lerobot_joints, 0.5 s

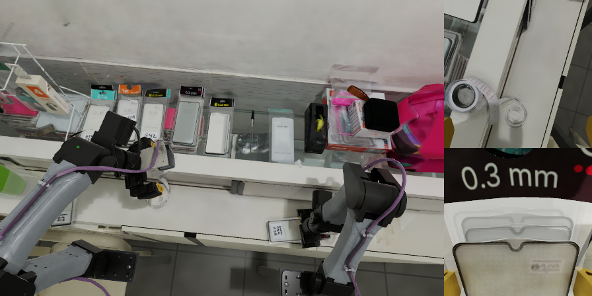R joints -6 132 24 17 -1 75, 176 -324 -178, -1 1 -100, -99 -17 1, 74. L joints -18 78 62 -56 24 50, 250 159 150, 14 -47 -87, -95 -31 1, 92. Camera 54 -26 879, 36 2 -93, 10 -99 1
{"right_j1.pos": -5.7, "right_j2.pos": 132.0, "right_j3.pos": 24.4, "right_j4.pos": 16.9, "right_j5.pos": -0.7, "right_j6.pos": 74.7, "right_grip.pos": 80, "left_j1.pos": -18.1, "left_j2.pos": 78.0, "left_j3.pos": 61.9, "left_j4.pos": -56.4, "left_j5.pos": 23.8, "left_j6.pos": 50.3, "left_grip.pos": 99}

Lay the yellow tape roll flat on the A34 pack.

{"right_j1.pos": -5.6, "right_j2.pos": 127.6, "right_j3.pos": 23.4, "right_j4.pos": 13.3, "right_j5.pos": -0.7, "right_j6.pos": 74.7, "right_grip.pos": 100, "left_j1.pos": -18.1, "left_j2.pos": 78.0, "left_j3.pos": 61.9, "left_j4.pos": -56.4, "left_j5.pos": 23.8, "left_j6.pos": 50.3, "left_grip.pos": 100}
